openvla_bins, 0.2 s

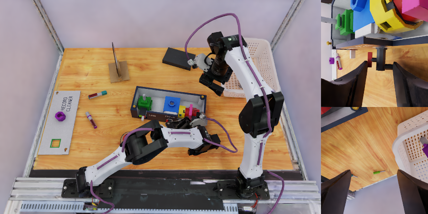R 253 -87 958, 0 39 92, 50 -80 34, 73. L 49 82 1032, -37 -55 75, 58 48 65, 40. Camera 974, 0 -50 -87

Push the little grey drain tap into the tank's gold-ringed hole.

128 128 128 128 128 128 220 127 128 129 124 126 128 0
